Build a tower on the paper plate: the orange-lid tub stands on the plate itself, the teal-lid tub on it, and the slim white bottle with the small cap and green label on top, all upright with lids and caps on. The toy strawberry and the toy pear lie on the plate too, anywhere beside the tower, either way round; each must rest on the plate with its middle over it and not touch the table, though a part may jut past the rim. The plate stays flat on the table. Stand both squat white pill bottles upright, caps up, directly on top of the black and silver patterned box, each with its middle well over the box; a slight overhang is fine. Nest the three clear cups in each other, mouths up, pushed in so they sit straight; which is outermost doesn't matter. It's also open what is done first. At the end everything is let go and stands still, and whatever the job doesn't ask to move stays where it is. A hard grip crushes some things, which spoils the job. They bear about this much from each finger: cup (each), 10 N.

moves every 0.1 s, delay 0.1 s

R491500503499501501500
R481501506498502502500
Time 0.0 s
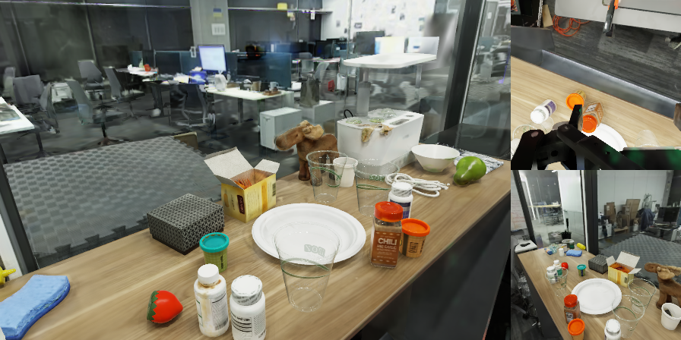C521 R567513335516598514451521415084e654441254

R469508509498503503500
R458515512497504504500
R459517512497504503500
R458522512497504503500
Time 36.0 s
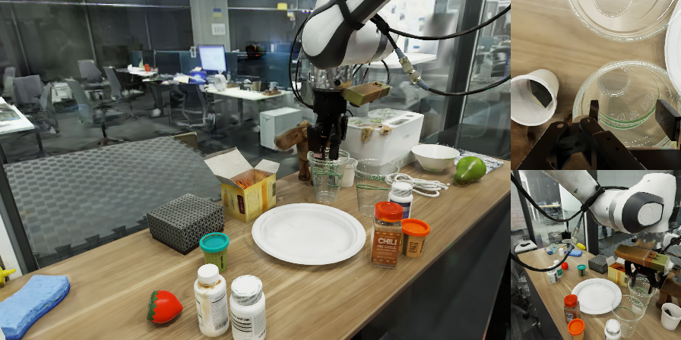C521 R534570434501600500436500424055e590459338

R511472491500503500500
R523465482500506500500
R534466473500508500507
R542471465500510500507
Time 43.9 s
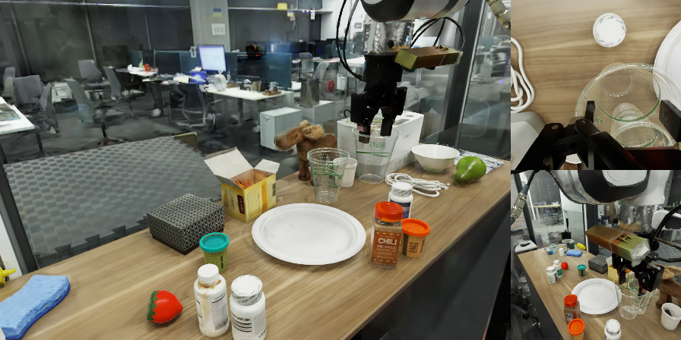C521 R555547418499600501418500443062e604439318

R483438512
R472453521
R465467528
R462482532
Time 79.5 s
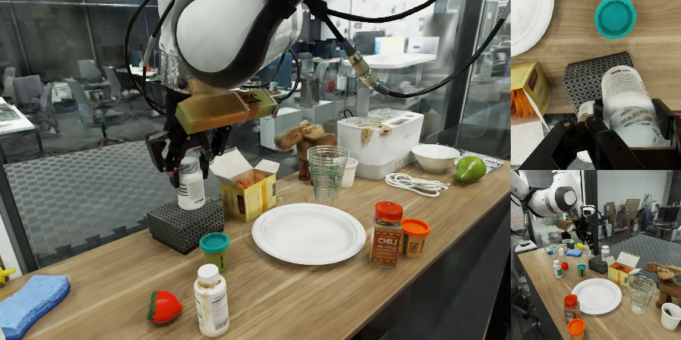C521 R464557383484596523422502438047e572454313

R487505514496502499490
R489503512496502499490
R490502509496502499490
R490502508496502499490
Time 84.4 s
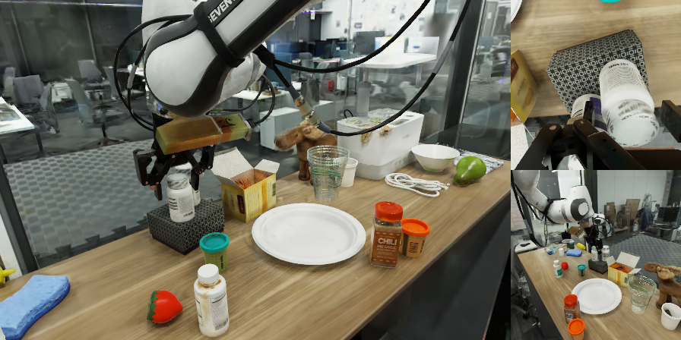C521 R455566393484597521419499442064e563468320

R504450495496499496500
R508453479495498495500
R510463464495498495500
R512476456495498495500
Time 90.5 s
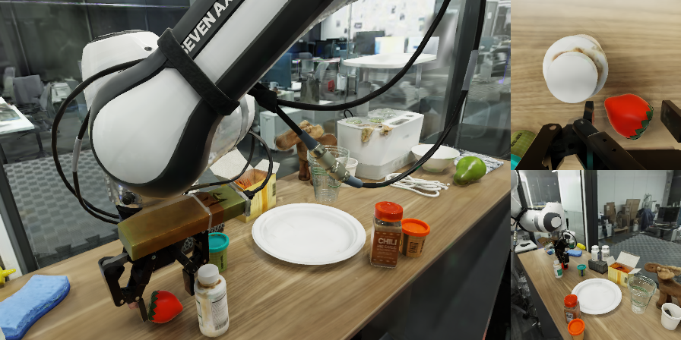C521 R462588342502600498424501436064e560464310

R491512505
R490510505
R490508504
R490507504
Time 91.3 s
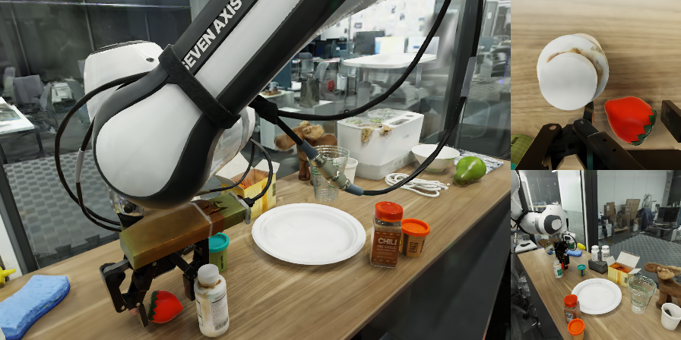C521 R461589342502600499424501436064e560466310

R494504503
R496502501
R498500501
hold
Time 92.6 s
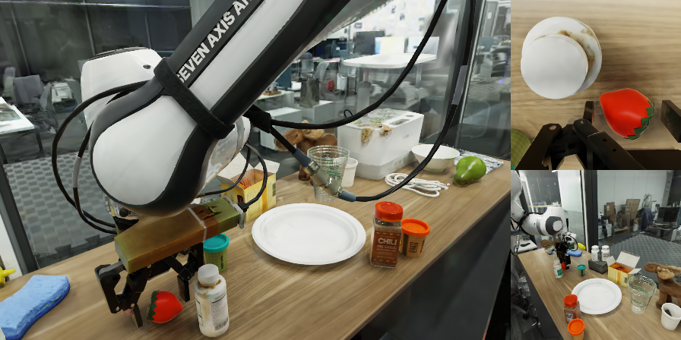C521 R459591343500600500424500436064e559467311

R502499499499500499460
R504489499500501499460
R505478500499502499460
R513462506499502499460
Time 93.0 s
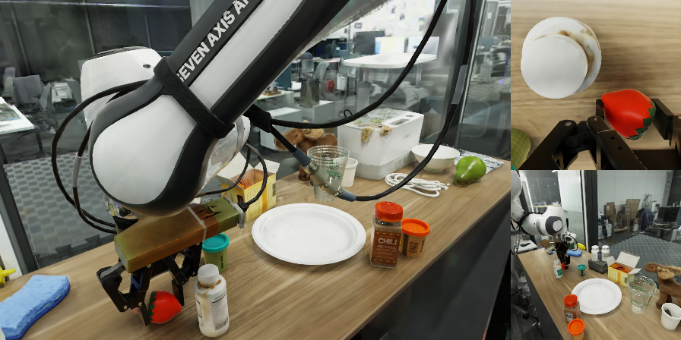C521 R459590343500600500423500436044e560466310

R520448512499503499460
R533443525499503500460
R545444534499503500460
R550459535498503500490
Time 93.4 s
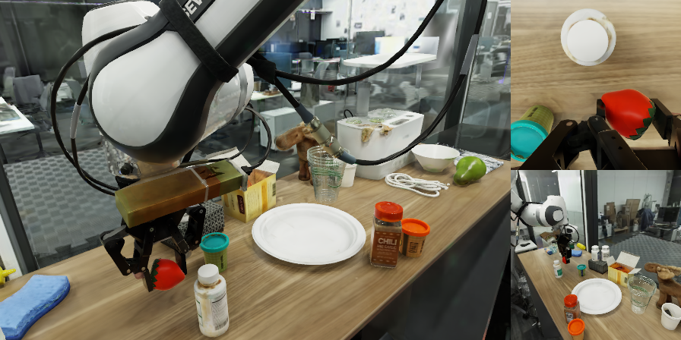C521 R463575350500600502421501439044e565460311

R550473533497501499490
R546484528497500500490
R534492516497499500490
R531497515497499500490
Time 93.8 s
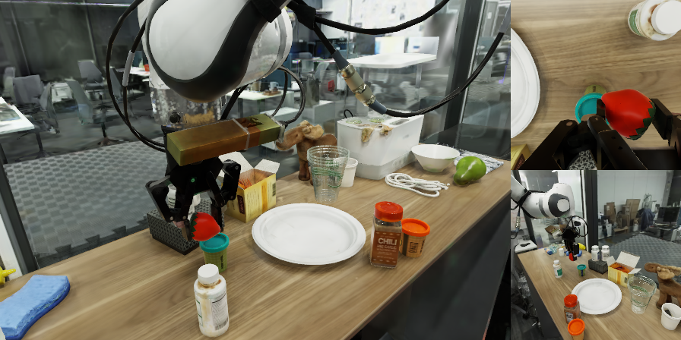C521 R474569362501600502419502442044e572454312

R531499517497499501490
R533499523497500502490
R527499519497500502490
R527500521497500503490
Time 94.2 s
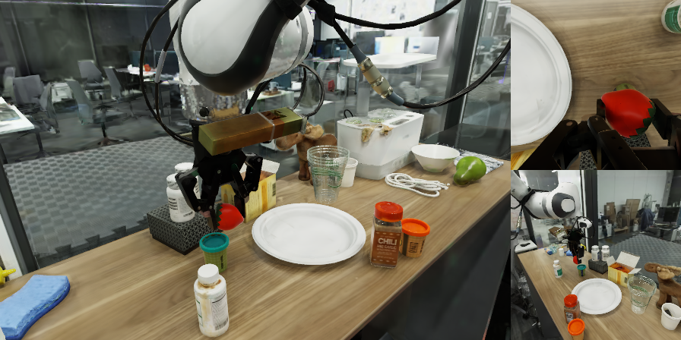C521 R482569369503600501418504443044e575452314

R527502522498499503490
R530505526498499503490
R524504520498499503490
R524506521498499503490
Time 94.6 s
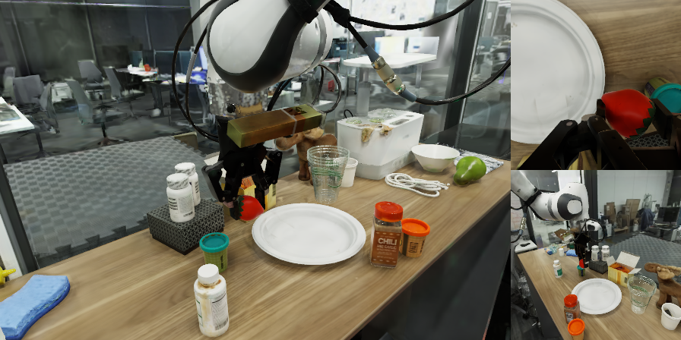C521 R492571379504600501417504445044e578451317

R524507522498499504490
R526509526498499504490
R521508520498499504490
R521510522499500503490
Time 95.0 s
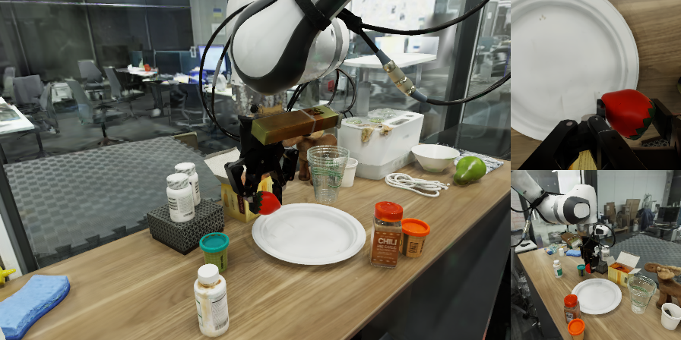C521 R498572386504600500416503445044e579451319

R521513524499500503490
R522515527499500503490
R517515522499499503490
R514515521498499504490
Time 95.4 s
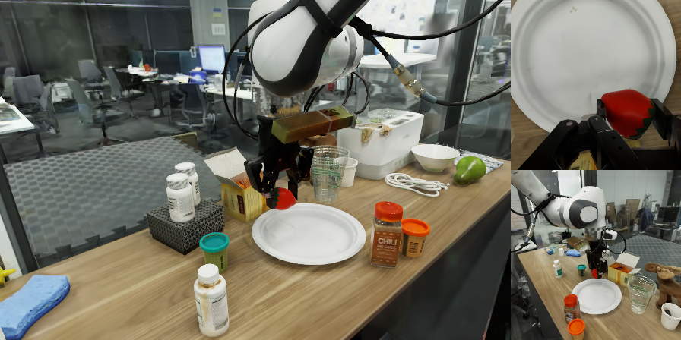C521 R507575395504600501415504447044e581452323

R511514518498499504490
R509513517499499504490
R506511515499499503490
R503510513499499503490
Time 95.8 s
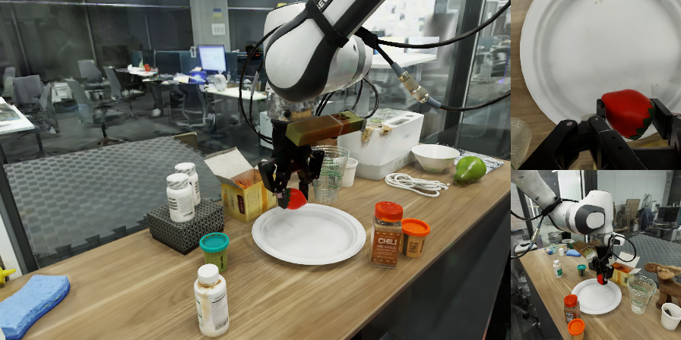C521 R512578400504600500414503448044e582453325

R501509511499499503490
R499508511499500504490
R499508512499500504490
R498507511499499504490
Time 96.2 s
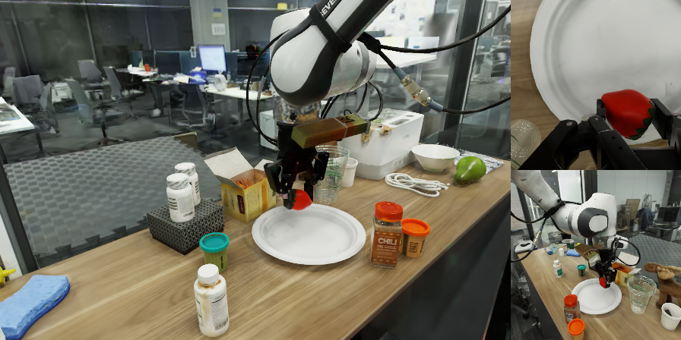C521 R514580402504600500414503450044e582454326

R498507512499499503490
R497507512499499503490
R495506510499499503490
R494506508499499503490
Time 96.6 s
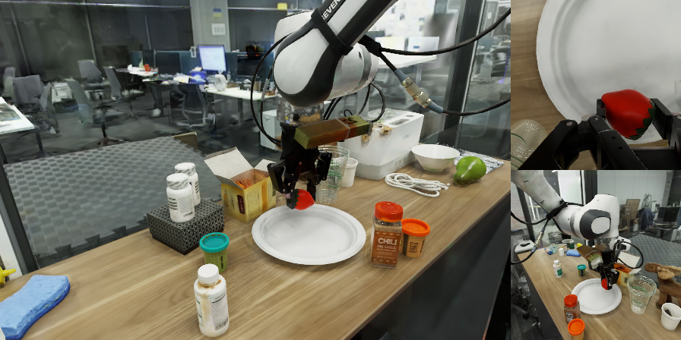C521 R516580404504600500413503451044e583454327

R494505506499498503490
R494504505499498503490
R494504505499498503490
R494503505499498503490
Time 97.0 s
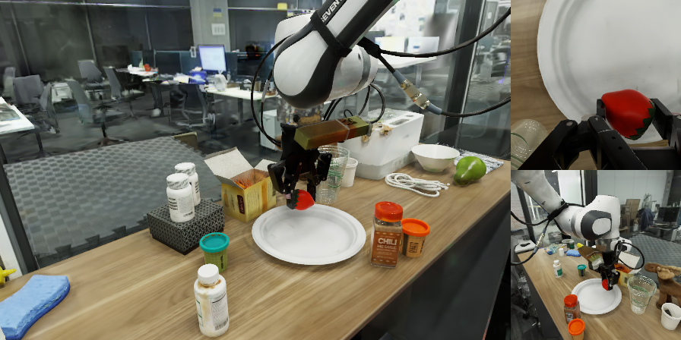C521 R516581405503600500413503451044e582455328

R495503505500499503490
R496503504
R498502502
hold
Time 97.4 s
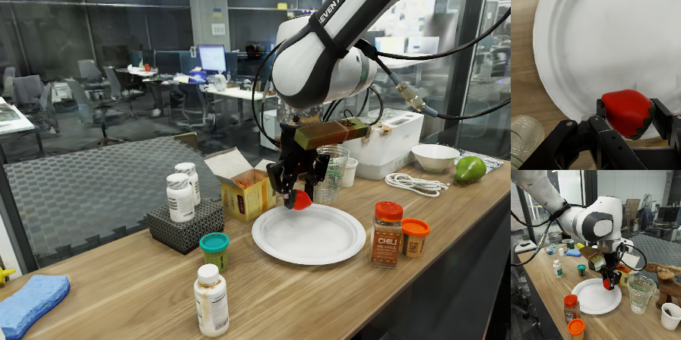C521 R514582406501600499414501450044e582456328

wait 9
R498505502
R497511505
R497517505
R497522505
R498523504
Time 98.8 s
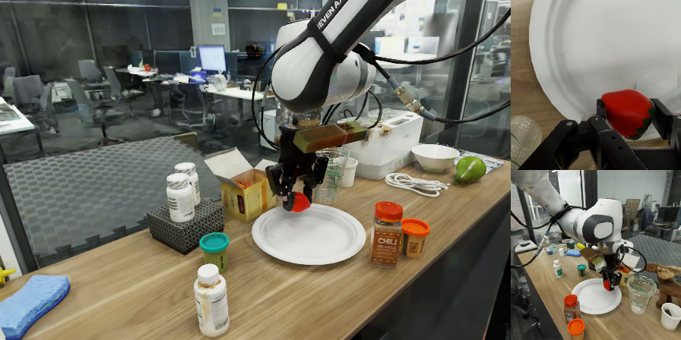C521 R514584406501600499414500450044e581457329

R498522504
R498517504
R498513504
R498508504500500500517
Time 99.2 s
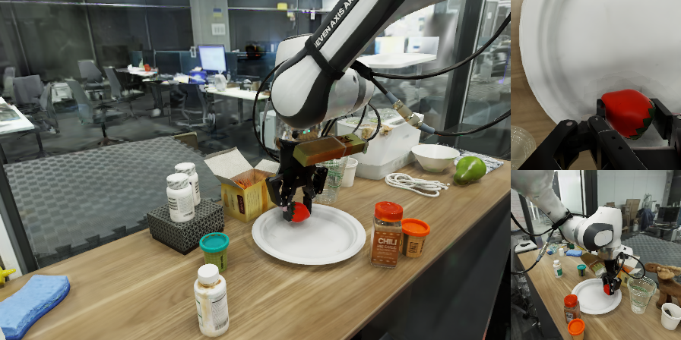C521 R514590406501600499414500449044e580460331

R498505504500500500517
R498504504500500500517
R498504504500500500512
R499504503
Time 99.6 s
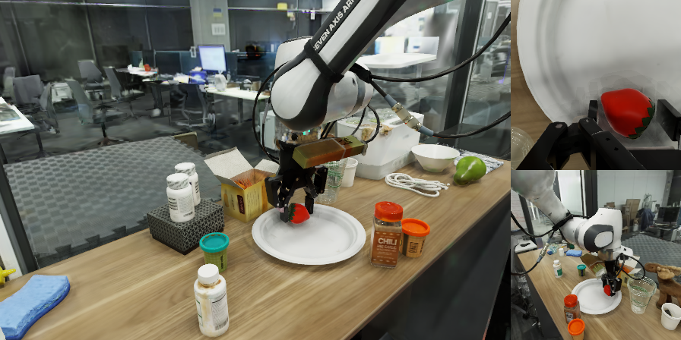C521 R514590407501600500414500449061e579460331

R499504503
R499504503
R499503502
R499502501
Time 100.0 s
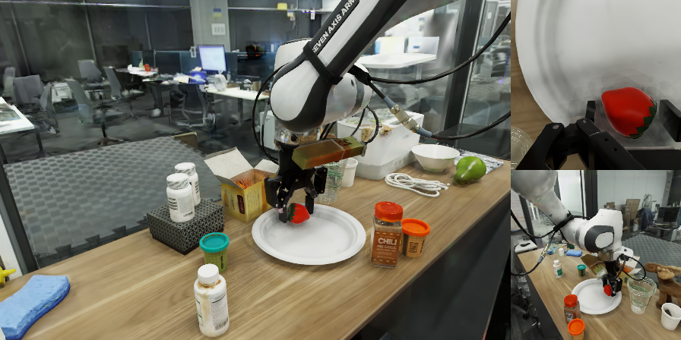C521 R513591407501600500414500450061e579461332

hold
hold
hold
R501488500
R501477500
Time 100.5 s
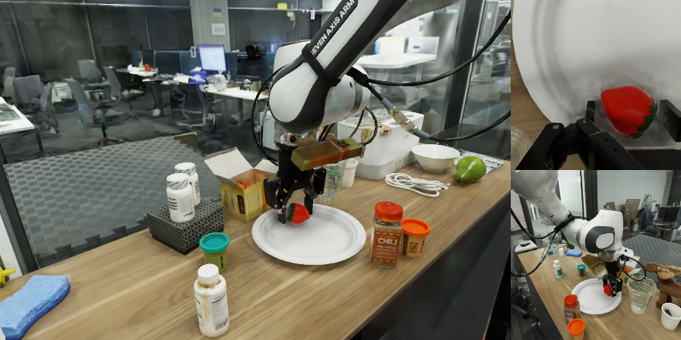C521 R513591408501600500414500450061e579461332

R504459500501504497500
R509443497502509494500
R528434499503513491500
R545431501505515489500
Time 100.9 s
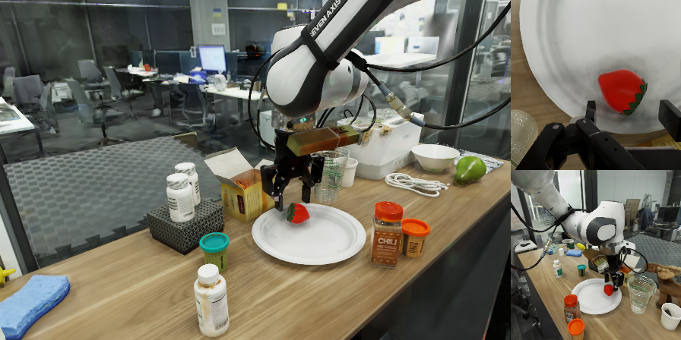C521 R512583409501600501412501453061e581459330

R556444502505515489522
R562459500504514489522
R562471497503513490519
R549482493502510492511
